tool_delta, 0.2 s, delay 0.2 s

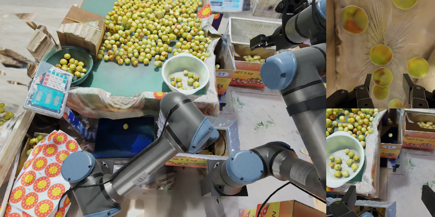R 381 498 547, -1 86 52, 100 0 1, 88. L 205 1275 392, -29 95 -6, 14 -2 -99, 45. Camera 1333, 2 87 50, 100 -2 0

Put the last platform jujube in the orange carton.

L460489433506506509501
